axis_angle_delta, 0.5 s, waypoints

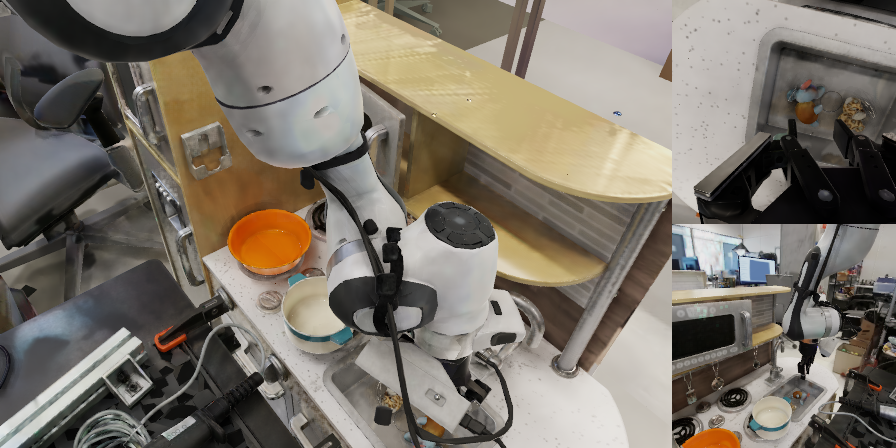R 544 -117 79, 3 -4 -100, -23 97 -5, 41. Camera 211 -333 777, 43 58 -69, 81 -59 0

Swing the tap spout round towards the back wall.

position: 4.3 4.9 1.6; rotation: 0.62 -0.74 0.25 22.3; gripper: 4.2
